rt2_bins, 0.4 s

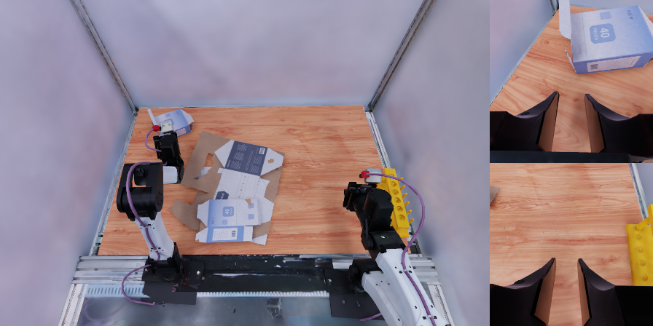R 273 -292 129, 92 1 -39, 1 -100 1, 30. L 473 421 81, 82 51 -27, 48 -86 -19, 36. Camera -146 34 953, 53 5 -85, 6 -100 -2

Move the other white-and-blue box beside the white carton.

0 128 128 128 128 128 128 167 128 128 127 128 128 128 147
